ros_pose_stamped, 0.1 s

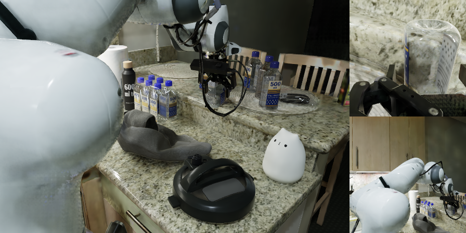R 817 142 154, 21 1 -98, -5 100 0, 89. Camera -95 -265 501, 76 51 -41, 56 -83 0
pose: {position: {x: 0.8168, y: 0.1424, z: 0.1539}, orientation: {x: -0.024, y: 0.994, z: 0.004, w: 0.107}}
gripper: {position: 0.0886}

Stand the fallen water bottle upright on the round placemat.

pose: {position: {x: 0.8306, y: 0.1437, z: 0.1474}, orientation: {x: -0.024, y: 0.993, z: 0.005, w: 0.120}}
gripper: {position: 0.0483}
